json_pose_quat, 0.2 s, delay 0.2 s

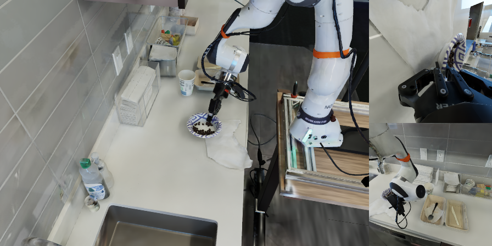R 425 37 55, 23 74 -63, 18 60 78, 15. Camera 355 932 994, 14 -66 -73, -98 -20 0
{"arm": {"position": [0.425, 0.037, 0.055], "rotation": [0.066, 0.132, 0.892, 0.427], "gripper": 0.015}}

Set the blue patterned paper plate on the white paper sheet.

{"arm": {"position": [0.377, 0.019, 0.068], "rotation": [0.057, 0.124, 0.895, 0.426]}}
